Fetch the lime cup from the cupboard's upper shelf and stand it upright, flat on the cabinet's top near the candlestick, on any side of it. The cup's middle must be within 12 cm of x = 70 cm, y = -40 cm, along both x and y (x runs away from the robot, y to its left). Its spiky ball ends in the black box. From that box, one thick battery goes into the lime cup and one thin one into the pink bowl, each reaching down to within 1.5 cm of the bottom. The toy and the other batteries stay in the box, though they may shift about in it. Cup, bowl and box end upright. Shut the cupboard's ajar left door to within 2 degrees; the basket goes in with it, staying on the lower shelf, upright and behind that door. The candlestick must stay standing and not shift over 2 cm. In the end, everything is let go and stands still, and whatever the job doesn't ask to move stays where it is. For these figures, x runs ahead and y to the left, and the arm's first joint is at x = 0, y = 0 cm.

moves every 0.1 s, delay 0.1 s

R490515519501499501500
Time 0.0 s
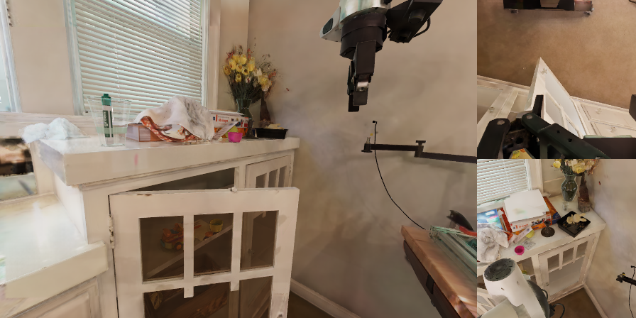C510 R565489354504600492460494409088e669397312

R481530538502498502500
R473544555503497503500
R470552566503496502500
R468555570504496502500
R466553571504496502500
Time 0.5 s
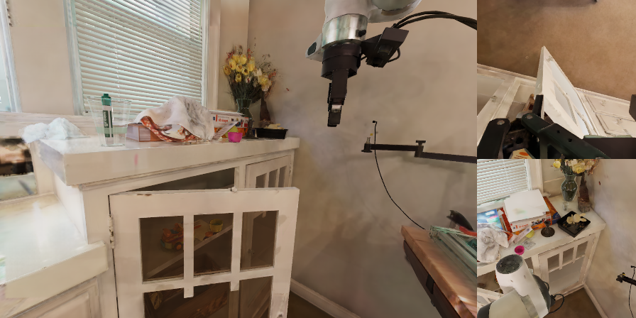C510 R558501367500600494461494408088e658395318

R464551571504495502500
R463549571504495502500
R463550571505495502500
R462551571504495502500
R464557564504496502500
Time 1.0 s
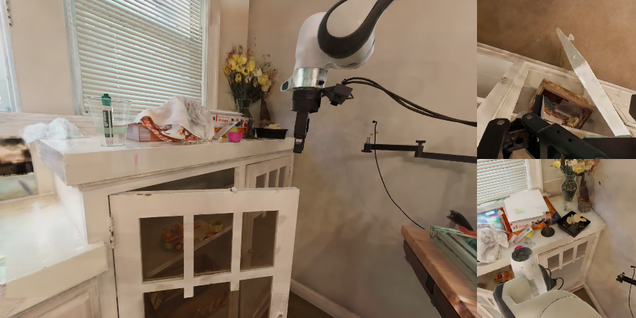C510 R547520390496600499466497406088e634395332

R465562557503497503500
R470567543502498502500
R474570531
R478572519
R481572511
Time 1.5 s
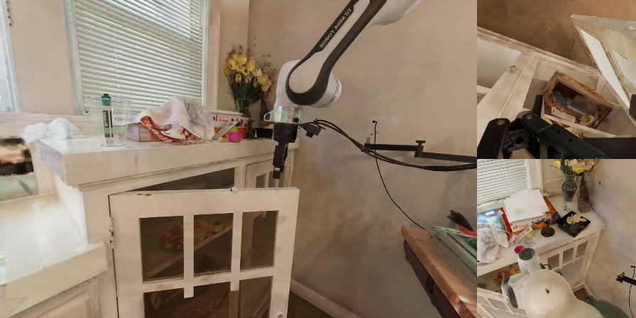C510 R538543405495600502468500405088e612404345

R487554497
R492536487
R496516481500499503500
R500502478501500504500
R505496472501500504500
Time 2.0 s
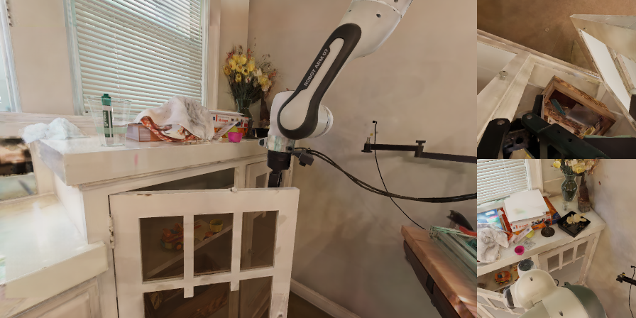C510 R536562402495600502470500405088e601413350

R511494464501500504500
R514492456500501504500
R516491451500501504500
R517490446501502505500
R516490443501502505500
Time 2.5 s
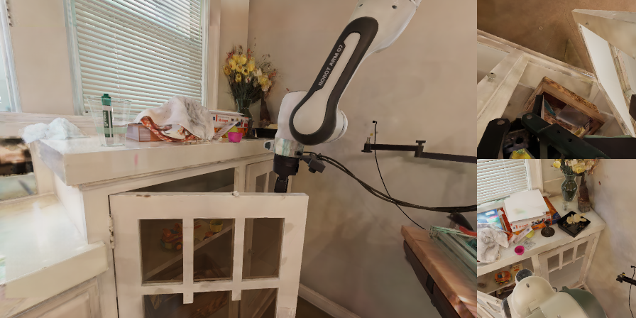C510 R538563391492600502471500404088e602410347

R515490440501502505500
R514490440501502505500
R514490440501502505500
R513490442501502505500
R503494460503505507500
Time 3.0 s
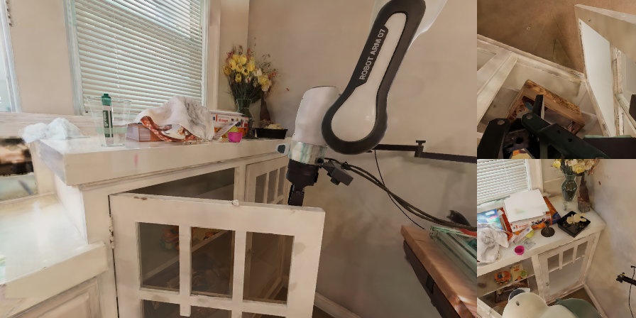C510 R542563370488599503471500404088e605406339

R491499479505509509500
R476507514507513511500
R465514543508516512500
R458522564509517512500
R452527574509518512500
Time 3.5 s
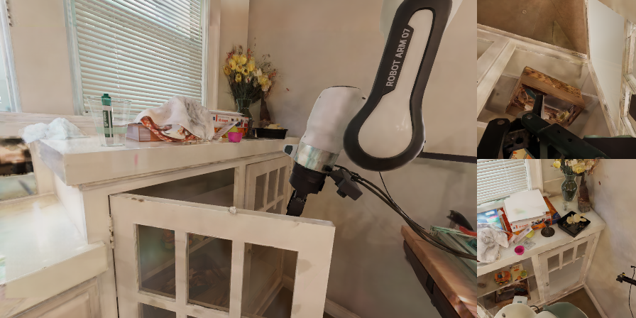C510 R536563366477597511460501408088e601408336

R449530577509518512500
R447531576509518512500
R445531575509518512500
R444531574509518512500
R444530574509518513500
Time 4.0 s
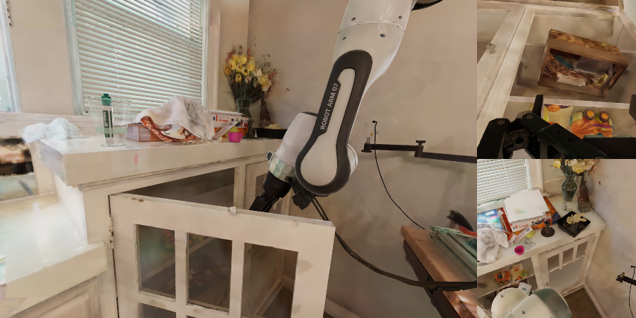C510 R520572392468591527441503419088e586424344

R444529574510518513500
R444528575510518513500
R443528574511517514500
R455520553509512511500
R469514532506507507500
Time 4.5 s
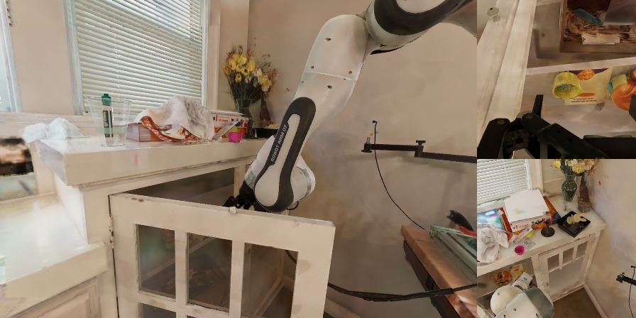C510 R503581417464583543425501434088e574444347

R482507516504503504500
R489500509503502503500
R493496507502502503500
R495495506502502502500
R497497504
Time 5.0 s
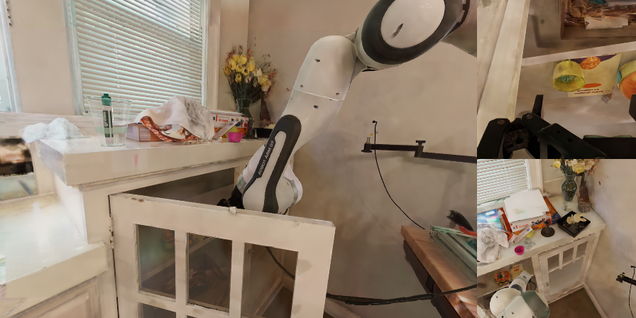C510 R497584422462580547422500437088e571454347

R499499502
hold
hold
hold
hold
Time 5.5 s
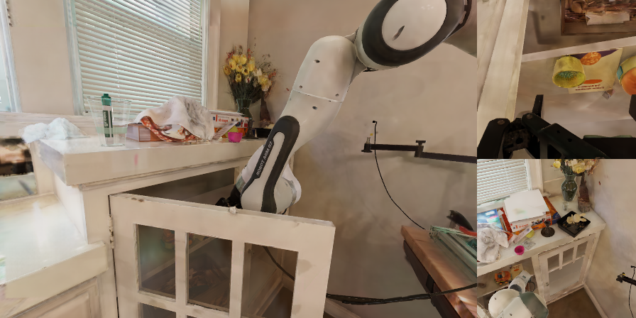C510 R496583423462579548422500438088e570454346

hold
hold
hold
R495510508502500501487
R489520517503500502487
R485529524504500503489
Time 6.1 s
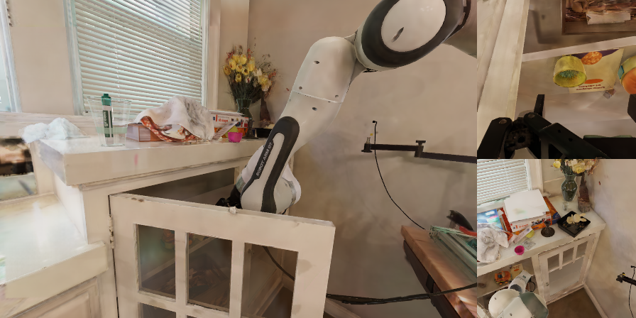C510 R496584424462579548422500438081e570456346

R482536529505500504500
R480539532506500505500
R478539533506500506500
R478536530506500505500
R478533527505500505500
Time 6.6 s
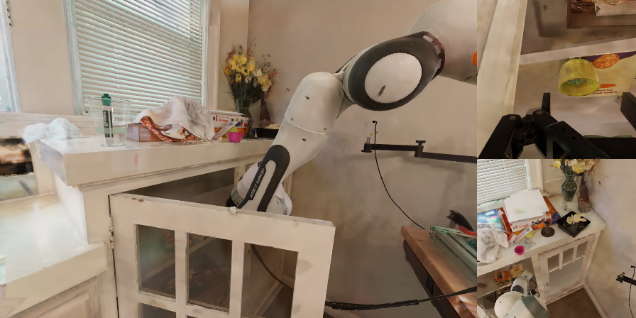C510 R491595433459575553421501438075e568473348

R480530523504500505500
R481529519503500504500
R484525515502500502500
R486521512
R489514507
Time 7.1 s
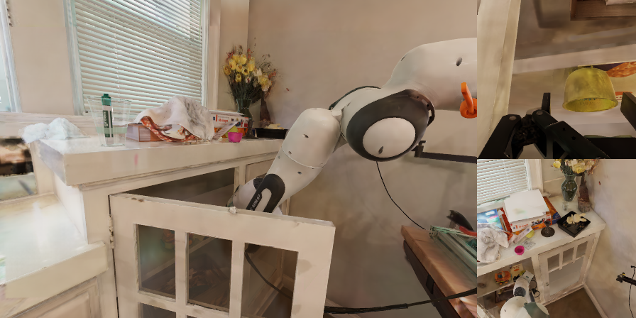C510 R486605440456569557421500439075e570491349

R492508504
R495505503
R498503504
R500503504498500499460
R502504504498501499460
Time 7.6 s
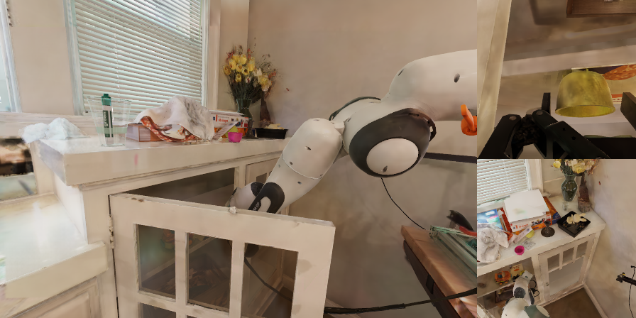C510 R483606440455568558421500438074e571497348

R503504503498501498460
R503504503498501498460
R503504503498500499460
R503504503498500499460
R503504502499500499460
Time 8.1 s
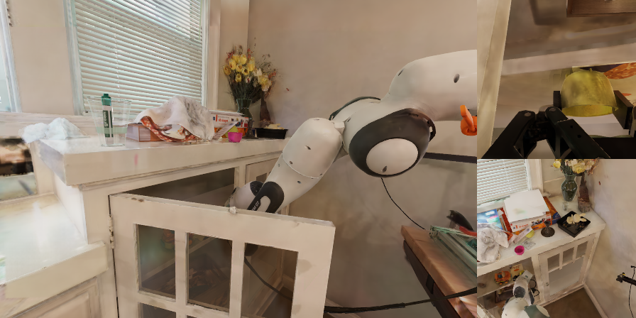C510 R483606441455568557421500438056e571497349

R502504500
R501504498
R501504498
R501504498
R501504498
R501504498
R501504498
R501503498
R501503498
R505493494497499498490
R508483489495499496490
R521468478493496494490
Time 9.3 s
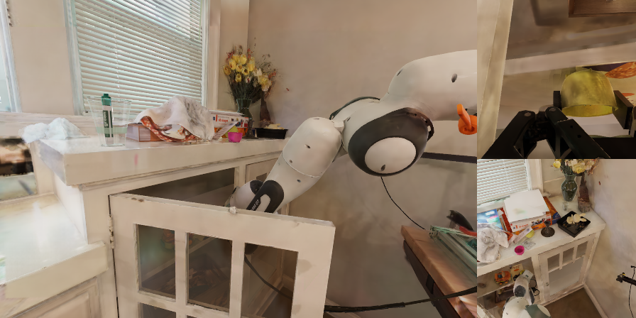C510 R484606442455569557421500438056e572494350

R533453468492492491490
R544438459491488490490
R553427453491486490490
R561422448490485490490
R571425443490485489490
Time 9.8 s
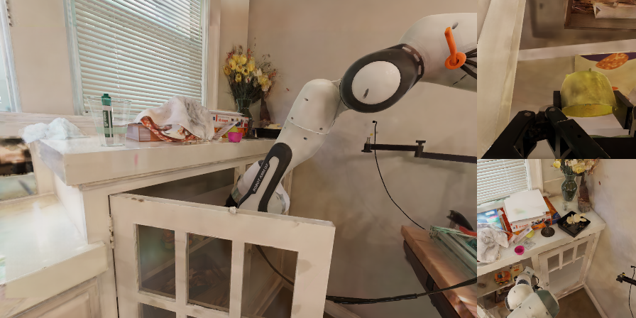C510 R491594436456578545429500430056e574469359

R576425447491488489490
R575422454492492490490
R566415470494497492490
R558409482495501495490
R553407491497504496490
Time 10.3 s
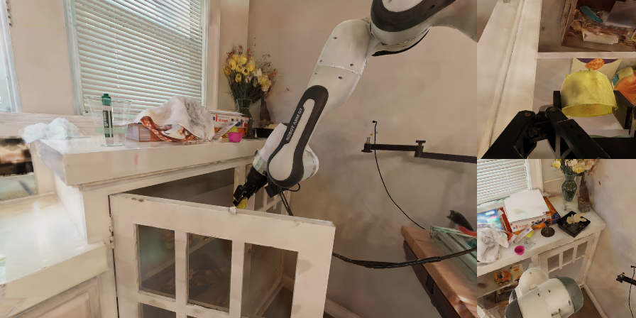C510 R510570426460586532437500422056e589434363

R550408496498506497490
R549410501499507498490
R547413504499508499490
R545415510499509500490
R542417514499510500490
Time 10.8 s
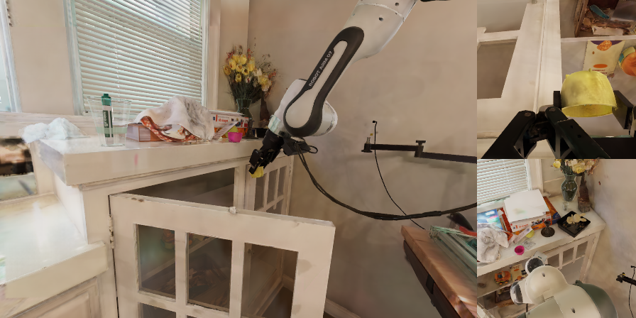C510 R523539430465588533433501426056e606411353

R538420521499510501490
R535423526499509502490
R531428532500509503490
R527430539500509503490
R525434546501508503490
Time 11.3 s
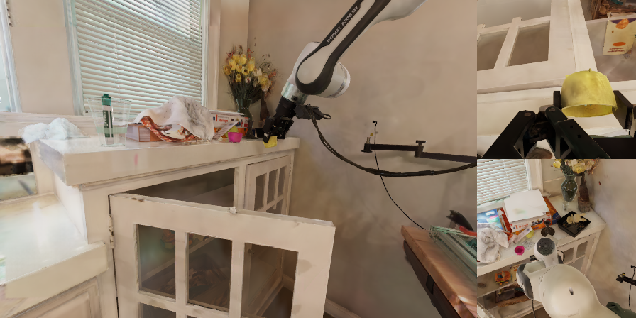C510 R535512442469588536426501433056e621400344

R523436551501507502490
R520442557501506502490
R517447562501506502490
R512456569500505502490
R508465575500505502490
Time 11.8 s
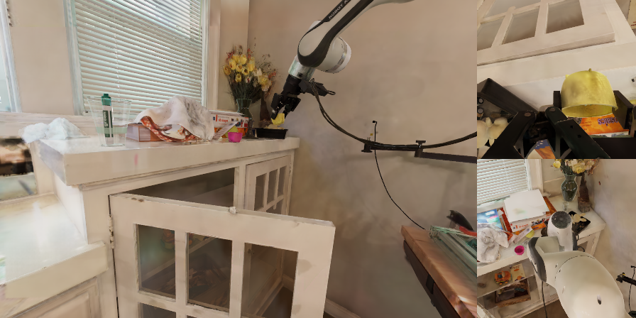C510 R545489463471588539421501439056e625400346

R503476582500504502490
R499484587500504502490
R496489590500503502490
R494490592500503502490
R490492568
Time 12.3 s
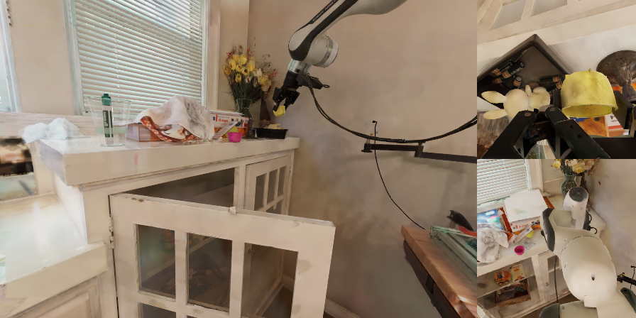C510 R550481490473588539418501442056e618407358

R487494544
R485495522
R485493509501500503490
R488490504501500503490
R493492502
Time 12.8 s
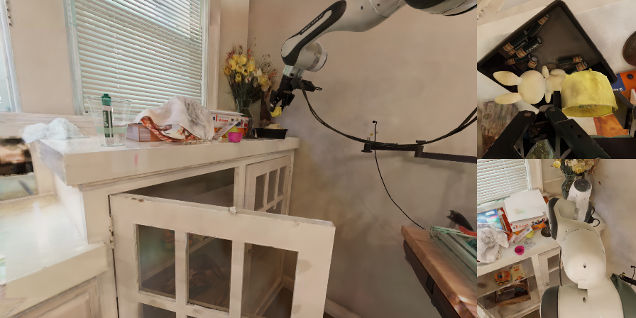C510 R548481504474588539418501443056e613417369

R497495501
hold
R501502499
R502503499
R502502499
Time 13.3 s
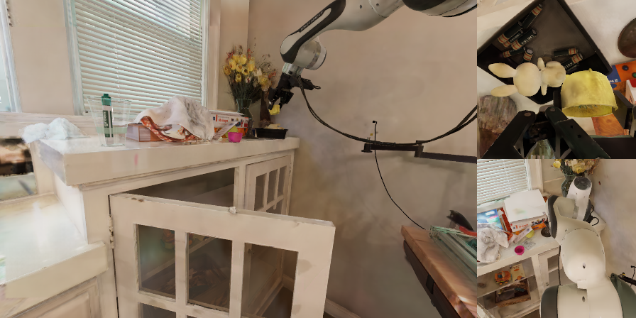C510 R547479504472587540418500443056e612417369

R502501499
hold
hold
hold
hold
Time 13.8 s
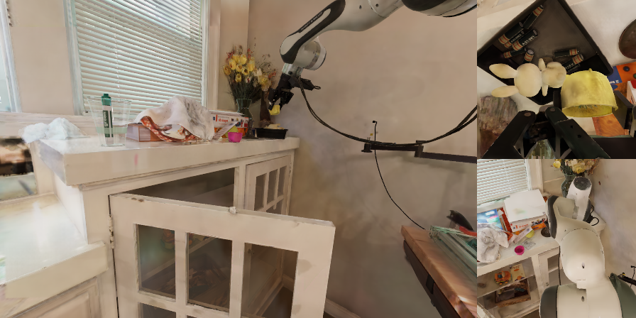C510 R547479505473588540418500443056e612418369

hold
hold
hold
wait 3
R502501503496514508490
R503505507492528515490
